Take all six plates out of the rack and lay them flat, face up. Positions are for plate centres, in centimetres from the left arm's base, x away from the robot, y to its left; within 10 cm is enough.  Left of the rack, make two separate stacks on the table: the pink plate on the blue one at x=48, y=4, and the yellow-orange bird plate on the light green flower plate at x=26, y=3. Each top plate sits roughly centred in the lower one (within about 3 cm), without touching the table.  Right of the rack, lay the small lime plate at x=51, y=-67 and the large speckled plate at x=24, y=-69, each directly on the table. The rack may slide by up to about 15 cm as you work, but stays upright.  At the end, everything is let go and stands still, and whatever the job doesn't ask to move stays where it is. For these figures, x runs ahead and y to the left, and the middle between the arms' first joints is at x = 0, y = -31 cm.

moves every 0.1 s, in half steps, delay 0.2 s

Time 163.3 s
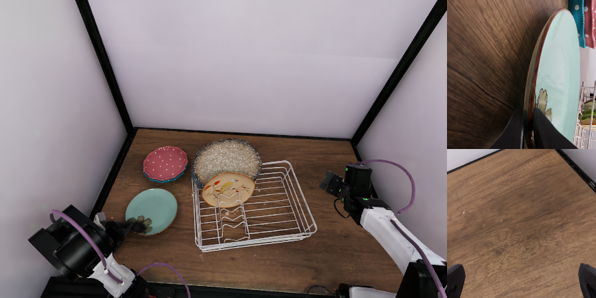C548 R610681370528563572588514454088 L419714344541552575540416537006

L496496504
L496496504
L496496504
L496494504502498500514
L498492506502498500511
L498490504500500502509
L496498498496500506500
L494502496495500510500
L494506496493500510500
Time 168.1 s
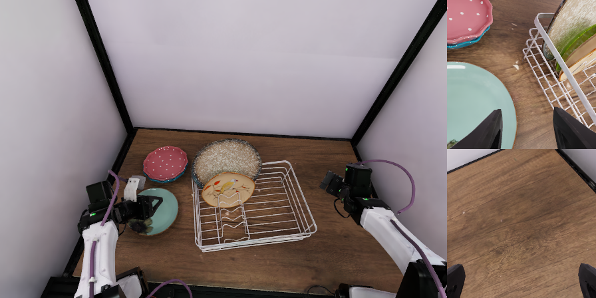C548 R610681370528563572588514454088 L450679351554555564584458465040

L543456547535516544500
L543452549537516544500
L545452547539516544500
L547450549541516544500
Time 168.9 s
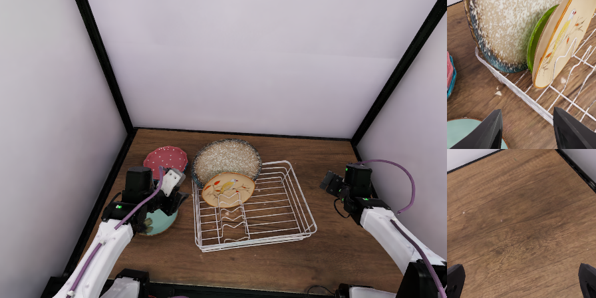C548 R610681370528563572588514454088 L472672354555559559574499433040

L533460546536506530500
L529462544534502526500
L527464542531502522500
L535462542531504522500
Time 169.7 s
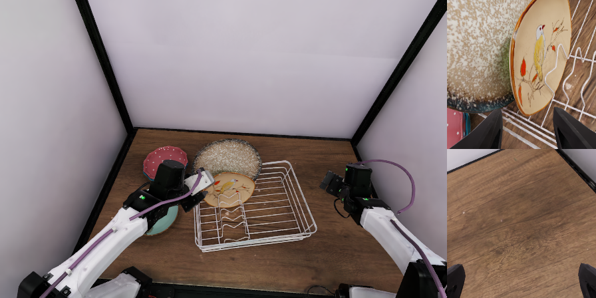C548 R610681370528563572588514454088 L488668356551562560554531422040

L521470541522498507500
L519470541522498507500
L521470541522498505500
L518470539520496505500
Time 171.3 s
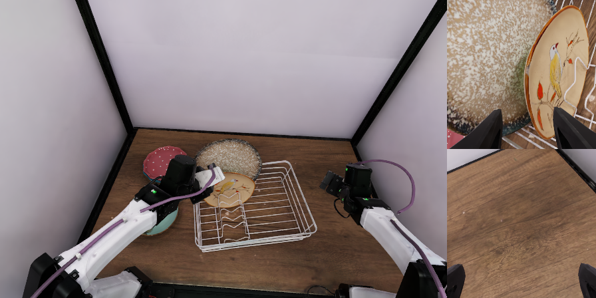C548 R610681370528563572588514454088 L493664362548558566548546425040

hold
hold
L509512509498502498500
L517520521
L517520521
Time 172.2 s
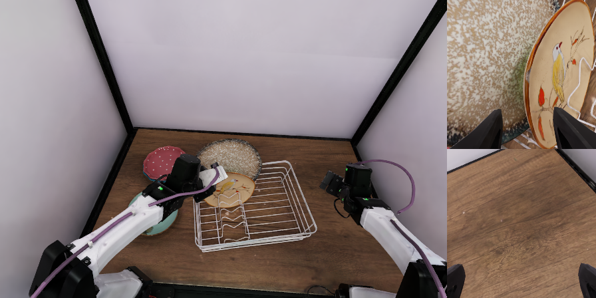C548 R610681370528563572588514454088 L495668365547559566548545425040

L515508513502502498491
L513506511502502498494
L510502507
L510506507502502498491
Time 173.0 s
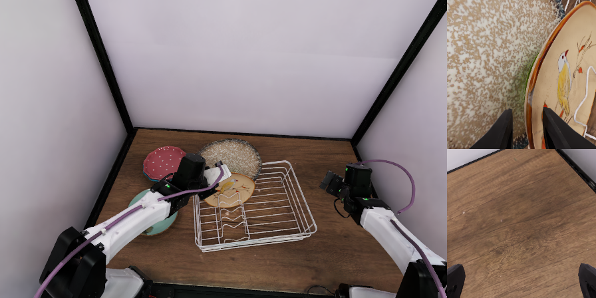C548 R610681370528563572588514454088 L498671369548558566548546425023

L500504498
hold
hold
hold
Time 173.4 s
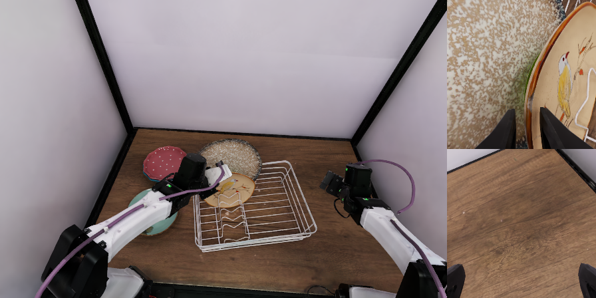C548 R610681370528563572588514454088 L499672370548558566548546425018

L500504498500502500482
L500504498500502500482
L500504498500502500492
L498502498500500500495
L500502498500500500495
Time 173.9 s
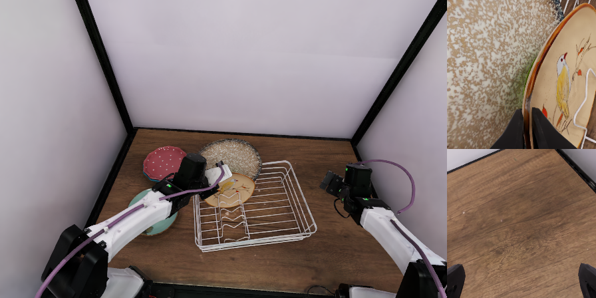C548 R610681370528563572588514454088 L499672370548558566548546425006

L500502498500500500495
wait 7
L499500490508500502495
L501498478516500503495
L502494470524500505495
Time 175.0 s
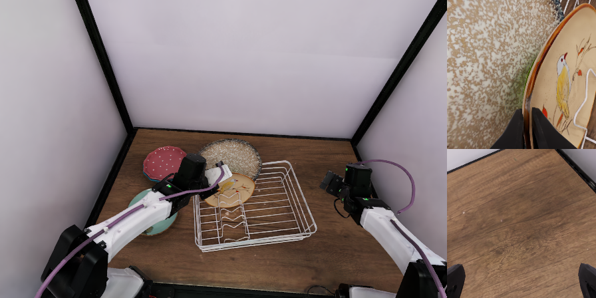C548 R610681370528563572588514454088 L499672370548558566548546425006

L504488468528500506495
L504476474527500508495
L503464480524498506495
L502452492516498505495
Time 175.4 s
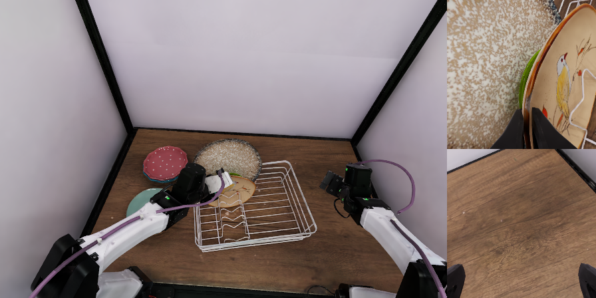C548 R610681370528563572588514454088 L499671365548550572547554431006

L498440502512498503495
L496440506510498499495
L498442506510500499495
L500444506510500495495
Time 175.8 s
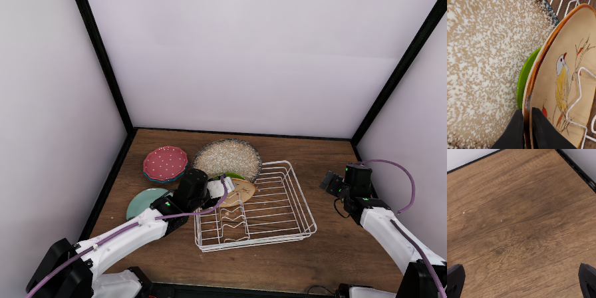C548 R610681370528563572588514454088 L500671363547549574545559433006

L500444506510500495495
L502444506510500495495
L502444506510500495495
L502448506512498495495
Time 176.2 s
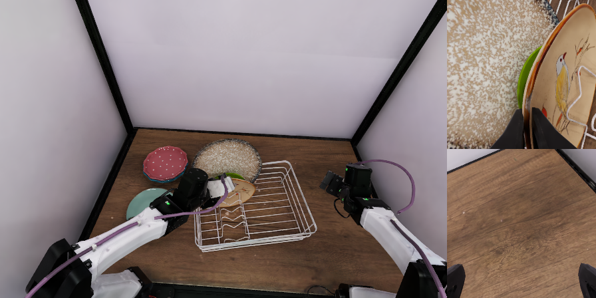C548 R610681370528563572588514454088 L500670363546549574544559432006

L504452508511498491495
L508458507511500489495
L509464509509500489495
L509470509509500491495
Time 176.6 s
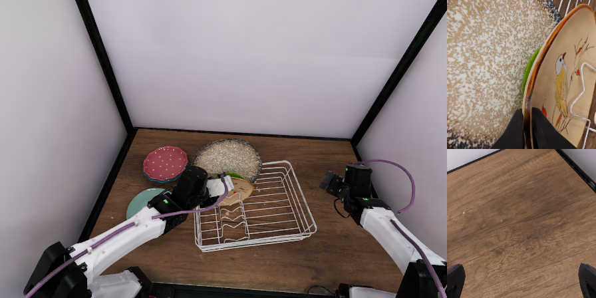C548 R610681370528563572588514454088 L499668363545550574543561433006

L508476507507500492495
L508482505506500494495
L506484506506500494495
L506486506504500494495
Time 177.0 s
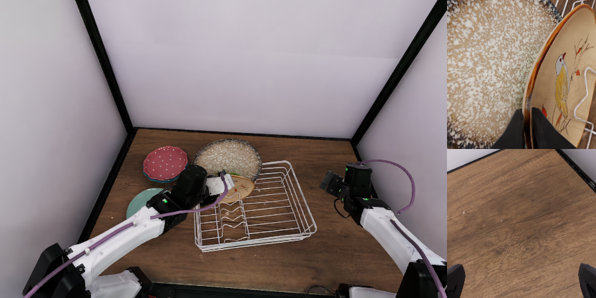C548 R610681370528563572588514454088 L499665363545548575544561434006

L502490504
L502494504
L502496502
L502496502
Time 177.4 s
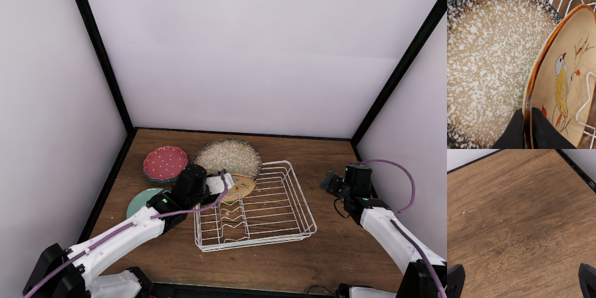C548 R610681370528563572588514454088 L500664363547546575544562435006

hold
hold
hold
L498486504
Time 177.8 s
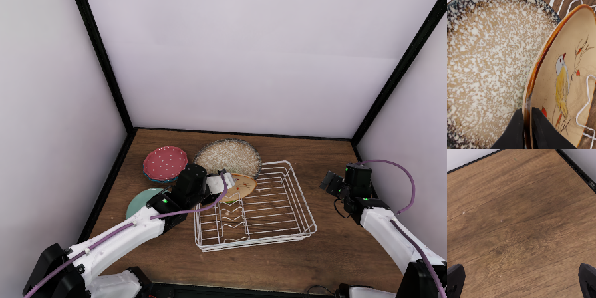C548 R610681370528563572588514454088 L500664363547546575545561435006

L498472506
L498458508
L495462508
L488474507493500508495
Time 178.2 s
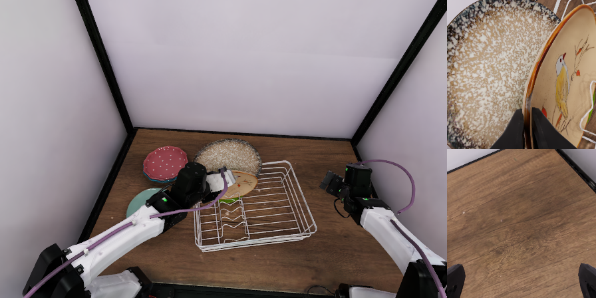C548 R610681370528563572588514454088 L501659364548542577547562437006

L486486503487500513495
L488496501485502515495
L490498501483502517495
L480506499474496508495
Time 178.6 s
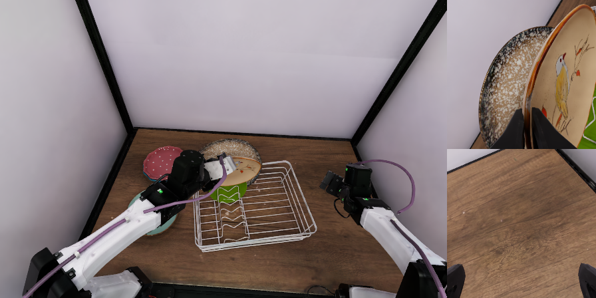C548 R610681370528563572588514454088 L501646367549536579550563441006

L466510498464490502495
L443524489453484493495
L427536482447480485495
L416552471443478480495
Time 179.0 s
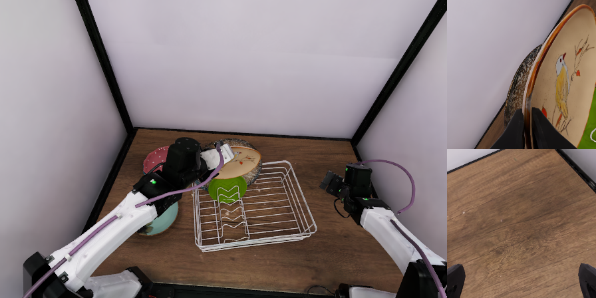C548 R610681370528563572588514454088 L498636368548536580554560441006

L409558460440478476495
L409554450442480472495
L414548445444480467495
L420552443446482465495
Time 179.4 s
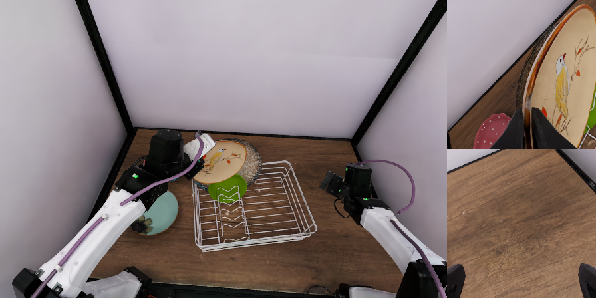C548 R610681370528563572588514454088 L485636368541545579569541441006

L428560440446482463495
L436568438446484461495
L440578438445484459495
L446592435443484457495
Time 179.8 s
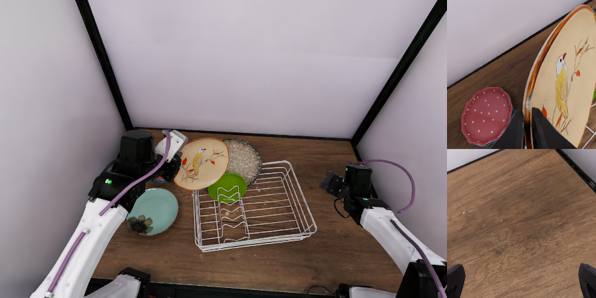C548 R610681370528563572588514454088 L469636364537548579583521448006

L450606435441484454495
L454616435439486452495
L456618437439486448495
L460616438441488446495
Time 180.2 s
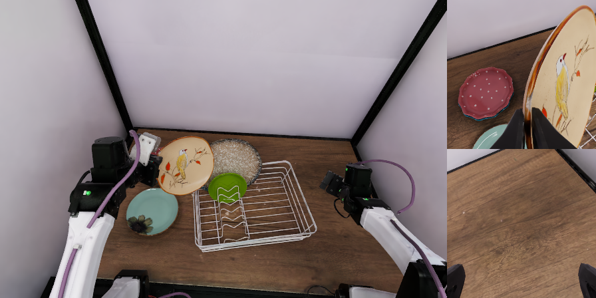C548 R610681370528563572588514454088 L455638360533550580592501461006

L466616438442488441495
L474618437446488437495
L480620439446490433495
L486624443448490429495
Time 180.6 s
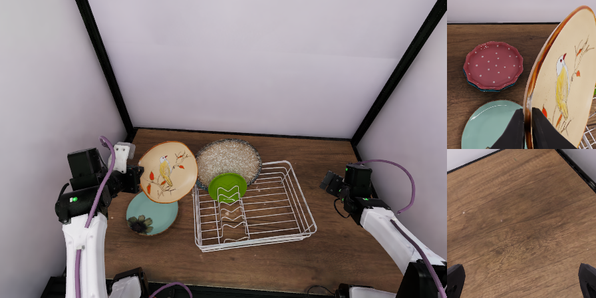C548 R610681370528563572588514454088 L440646356527555579596482479006

L491624446449492427495
L515608453458500434495
L525606452462500432495
L531606454464498430495
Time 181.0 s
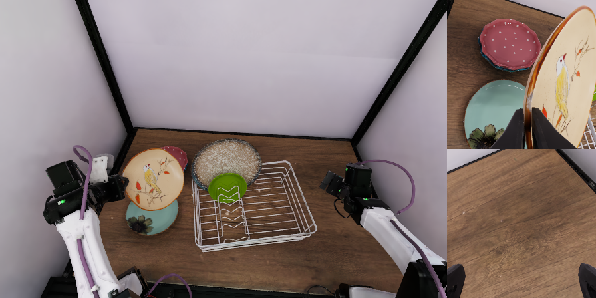C548 R610681370528563572588514454088 L427656352524560576594466498006

L537596456468500430495
L531606458466494430495
L534606460467492428495
L542598463472494430495
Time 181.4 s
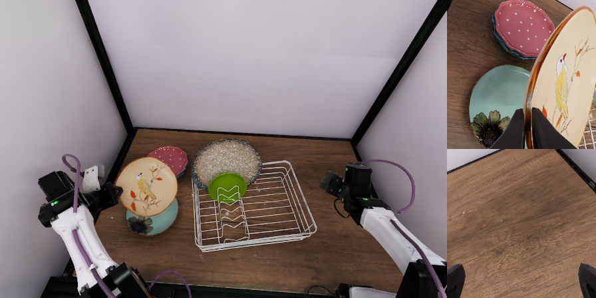C548 R610681370528563572588514454088 L421667350524564573589455510006

L540602465471490426495
L542604467473488426495
L546600465475486425495
L550606465475484423495
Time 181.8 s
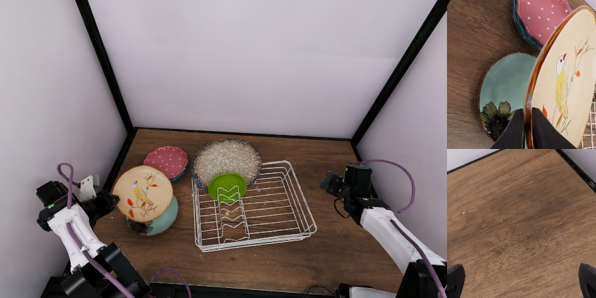C548 R610681370528563572588514454088 L415678349524568569583448522006

L556600466475484425495
L560590468479488427495
L568582468482490431495
L572572467484492435495
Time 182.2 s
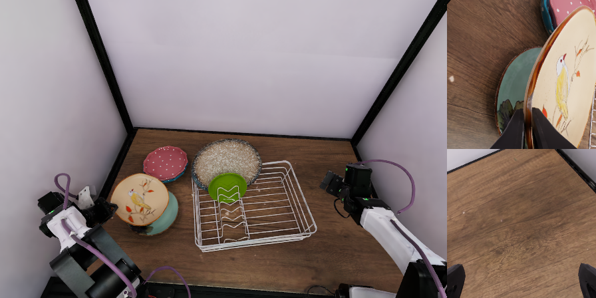C548 R610681370528563572588514454088 L410691348525570566573441534006

L580564467486494437495
L584556465486496437495
L586550463486498439495
L590544460488500441495
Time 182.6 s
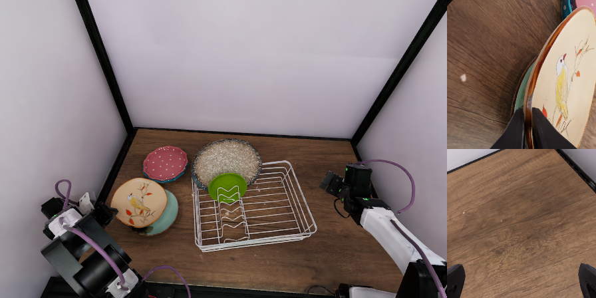C548 R610681370528563572588514454088 L408700349525571566568439540006

L592542460488502443495
L594544458488502443495
L596544458488504443495
L596544458488504443495
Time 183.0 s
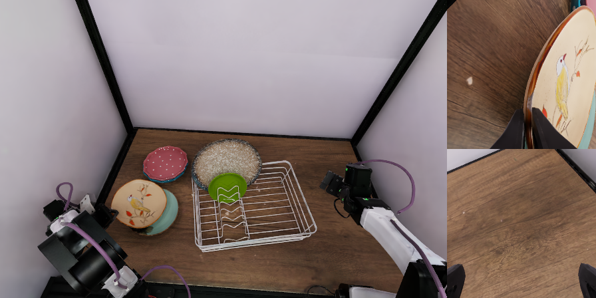C548 R610681370528563572588514454088 L407703349525571566567438541006

L595542456487504445495
L593540452485504445495
L593538450483504447495
L593536450483504447495
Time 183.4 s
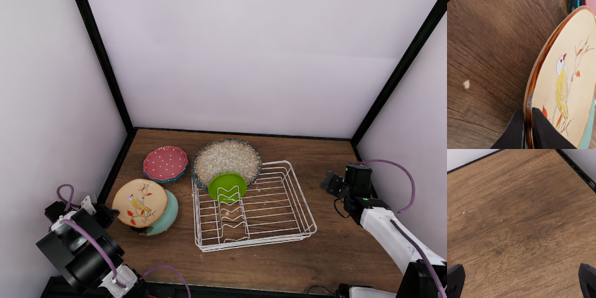C548 R610681370528563572588514454088 L407704350526569568565436540006

L593536450483504447495
L593536450483504449495
L589532450483506451495
L575522457483506459495
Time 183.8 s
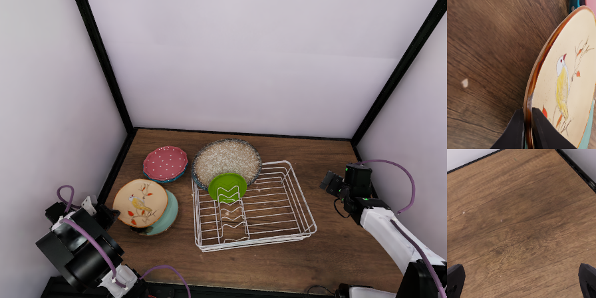C548 R610681370528563572588514454088 L409705350528568568563434540006

L560510464486504467495
L546502471486502475495
L539498478489502479495
L531496482491500481495
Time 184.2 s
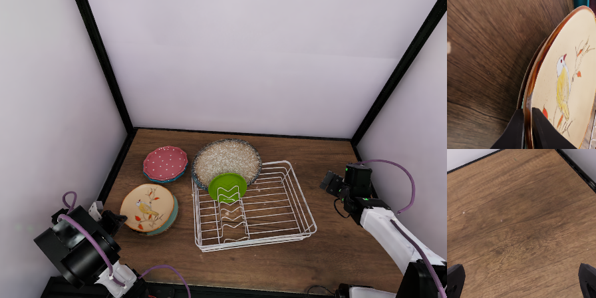C548 R610681370528563572588514454088 L415709347536566565556428541006

L523494487493500484495
L519494491495500486495
L514492495497500488495
L510492497500498492495
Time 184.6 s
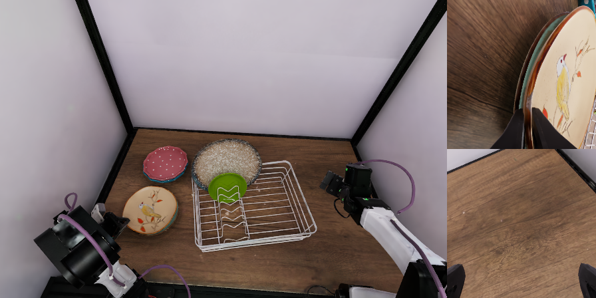C548 R610681370528563572588514454088 L417710345540567563554428543006

L504492502
L500492504
L498492504
L498494504
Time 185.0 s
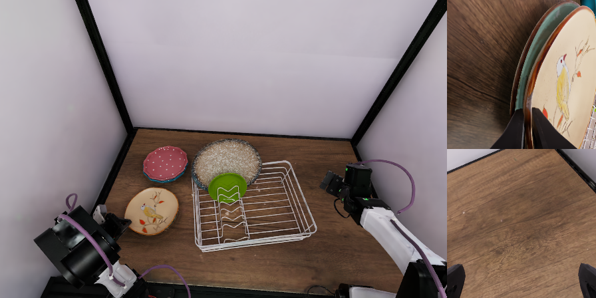C548 R610681370528563572588514454088 L419710344542567562551426545006

L496496504
L496496502
L496496502
L496498502
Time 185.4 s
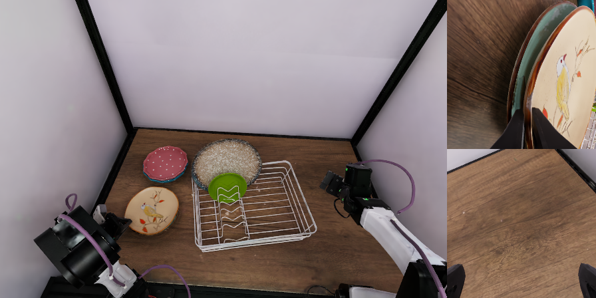C548 R610681370528563572588514454088 L419709344543566562550426544006

L496498502
hold
hold
hold
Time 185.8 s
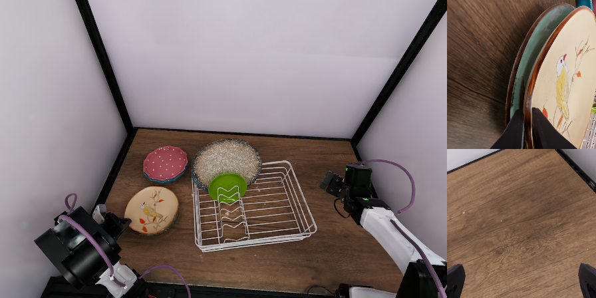C548 R610681370528563572588514454088 L419709344542566563550426544006

hold
L498500502500500500514
L500498502500502500511
L500496502500502502509
L496500498494502506500
L498506494492502506500
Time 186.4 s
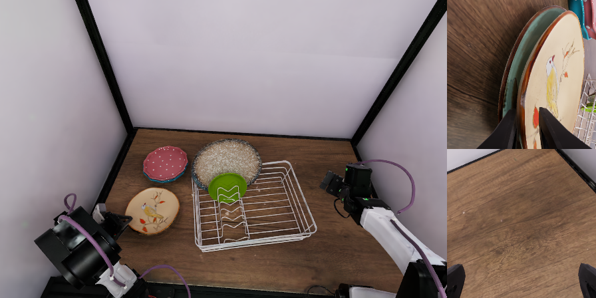C548 R610681370528563572588514454088 L419707345544563565548423542017

L498510492490502507500
L499514490488502507500
L499516488488502507500
L499518488488500507500
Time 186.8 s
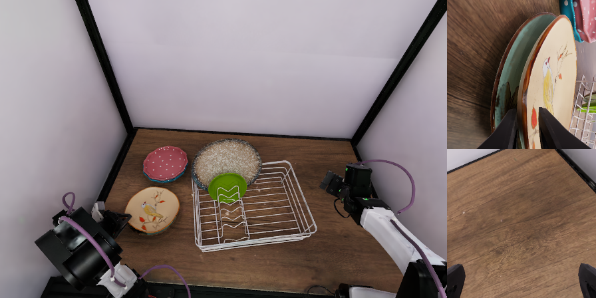C548 R610681370528563572588514454088 L419706346544561566548422540016

L497518488488500507500
L499518488488500505500
L497518488488500507500
L497518488488500507500
L497516490490500505500
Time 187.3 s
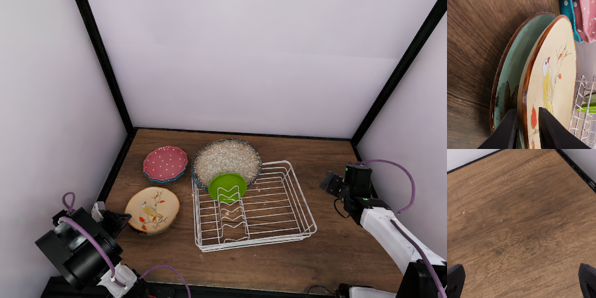C548 R610681370528563572588514454088 L419705346543562566548422541016

L498512494494500504500
L500508496
L502504498
hold
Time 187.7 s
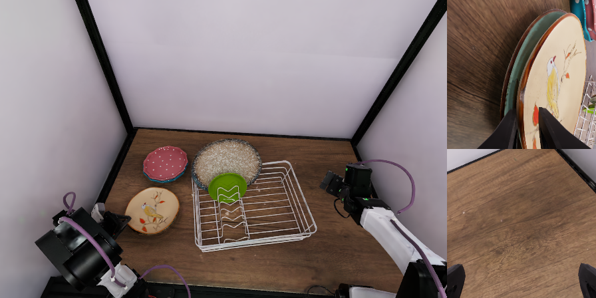C548 R610681370528563572588514454088 L418707345542565563550425544016

hold
hold
L504500500
L504500500
L504500500
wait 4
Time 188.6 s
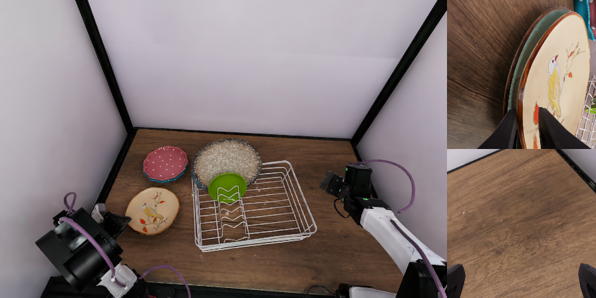C548 R610681370528563572588514454088 L419708344541566563550426545016

R474482500500486494460 L494492494
R450466501499472488460 L487484489
R450464499499472488462 L485482491
R438456500501462486486 L475470488
R430454500501458484492 L465458486
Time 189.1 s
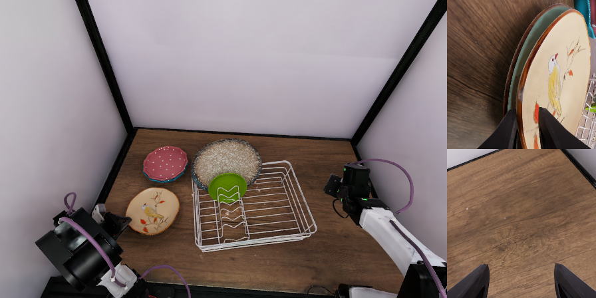C548 R607680369526563573590511459047 L419708343542566562550426545016

R414458499499448480500 L463434486504502502511
R404456500499444478500 L469416488504502502511
R410462500499446478500 L488404493502504500525
R414466499499448480500 L502398494500502500518
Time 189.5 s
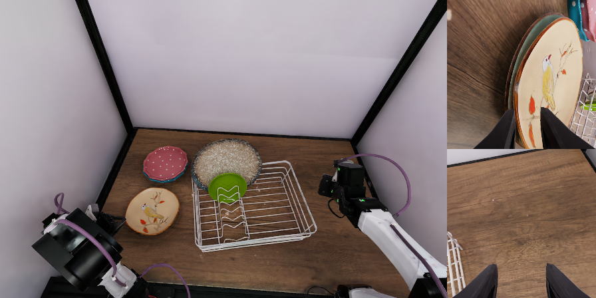C548 R597676369515562577597504477036 L415702342542566563550426545023

R436474498499458484500 L506420494498502498512
R432474498499456484500 L506452494
R424474499499454482500 L503482492496500494500
R410472502501446480500 L500496494496500494500
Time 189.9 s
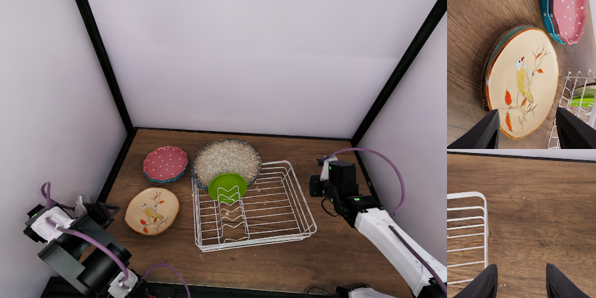C548 R585673369503562578600495500036 L413688342541565564552426543044

R404476504499444480500 L496496496
R406488506497444478500 L492496498
R406494506497442476500 L490496501
R404496504497442476500 L490498501
